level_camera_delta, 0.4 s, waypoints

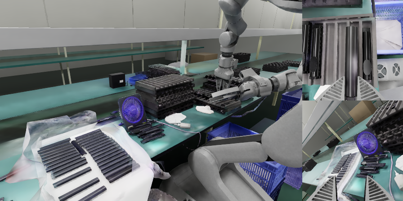R 287 289 789, -97 24 -1, 15 65 74, 53. L 432 366 1070, 8 98 20, 60 11 -79, 19. Camera 490, 0 36 93, 100 0 0

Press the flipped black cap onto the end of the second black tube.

R500500500500500500501 L519519509500499500495
